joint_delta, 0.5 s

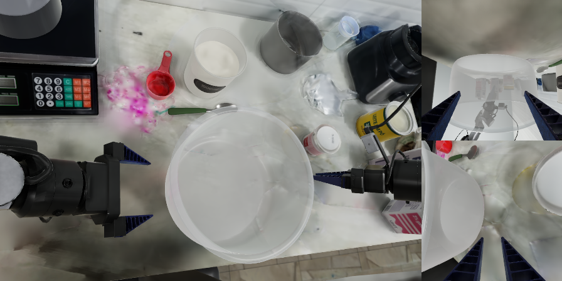R joints -24 -102 68 -108 -163 30 -150, 240 -306 92, 27 61 -75, 25 -79 -56, 30. L joints 0 57 -21 -109 108 58 -2, 226 116 92, 1 -81 -58, 100 1 0, 103. Camera 152 196 708, 26 -33 -91, -8 -94 32

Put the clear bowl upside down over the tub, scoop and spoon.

R704562293547504549452501 L500500500500500500500501
